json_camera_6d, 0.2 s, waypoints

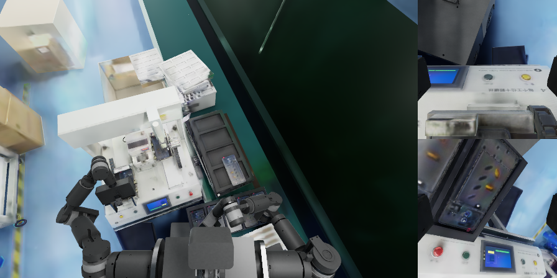R -13 422 1039, -30 59 75, -59 50 -63, 86. L -424 342 1058, 15 81 57, -94 29 -17, 86. Camera 1284, 1 -46 -89
{"right": {"position": [-0.013, 0.422, 1.039], "rotation": [0.748, 0.633, -0.200, -0.593, 0.502, -0.629], "gripper": 0.086}, "left": {"position": [-0.424, 0.342, 1.058], "rotation": [0.301, 0.513, -0.804, -0.942, 0.293, -0.165], "gripper": 0.086}}

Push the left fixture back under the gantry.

{"right": {"position": [-0.013, 0.422, 1.039], "rotation": [0.748, 0.633, -0.200, -0.593, 0.502, -0.629], "gripper": 0.086}, "left": {"position": [-0.424, 0.342, 1.058], "rotation": [0.301, 0.513, -0.804, -0.942, 0.293, -0.165], "gripper": 0.081}}
